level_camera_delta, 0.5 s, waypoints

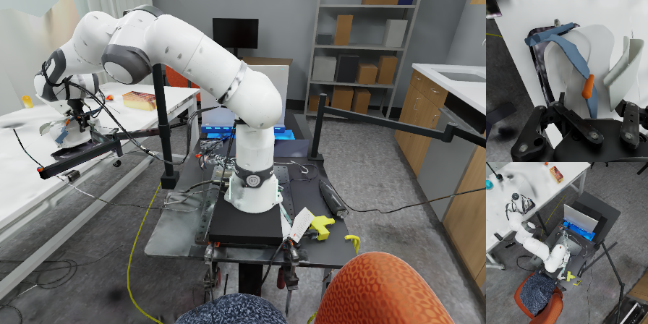R -698 444 1107, -33 91 26, -83 -41 38, 79. Camera 563, 0 48 88, 100 -1 0

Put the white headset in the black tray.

R503501514504502500460
